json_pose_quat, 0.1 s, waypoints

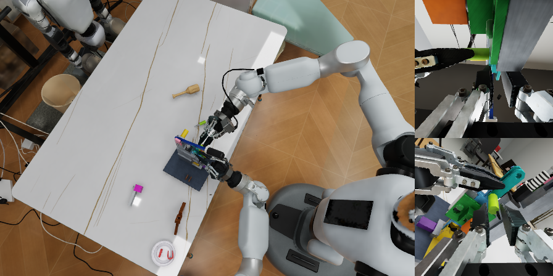R 587 -39 160, 24 95 -18, 72 -6 70, 20. L 581 -3 178, 86 -8 50, 9 100 1, 17. Camera 450 205 1100, 13 -28 -95, -91 -41 0
{"right": {"position": [0.587, -0.039, 0.160], "rotation": [0.169, -0.380, -0.666, -0.619], "gripper": 0.020}, "left": {"position": [0.581, -0.003, 0.178], "rotation": [0.865, 0.026, 0.500, -0.035], "gripper": 0.017}}

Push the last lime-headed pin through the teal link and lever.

{"right": {"position": [0.580, -0.071, 0.161], "rotation": [0.165, -0.386, -0.666, -0.617]}, "left": {"position": [0.580, -0.003, 0.177], "rotation": [0.863, 0.020, 0.504, -0.033], "gripper": 0.000}}
